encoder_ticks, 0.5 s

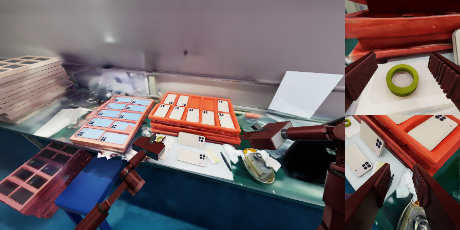R joints 150 -61 -81 -109 53 108 -17, 593 -348 197, 57 37 -73, 55 -84 0, 27. L joints 51 93 -52 -87 20 32 -28, 701 87 60, 87 -40 -29, -42 -91 0, 63. Base. Camera 219 0 646, 77 0 -64, 0 -100 0
3758,1350,1127,808,2655,3282,1860,27,2627,3112,1461,1054,2276,2416,1728,63,0,0,2048

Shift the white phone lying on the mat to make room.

3758,1350,1127,808,2655,3282,1860,28,2499,3067,1537,991,2040,2566,1933,64,0,0,2048
